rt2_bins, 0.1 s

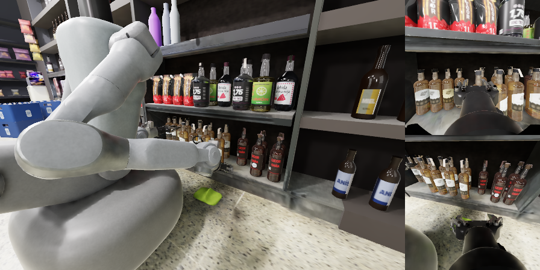R 300 -342 127, 78 20 -59, 27 -96 3, 97. L 528 152 235, 98 -18 1, -18 -98 0, 47. Camera -320 -655 517, 79 54 -29, 56 -83 0

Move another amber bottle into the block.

0 128 128 128 128 128 128 0 128 127 128 128 128 128 129
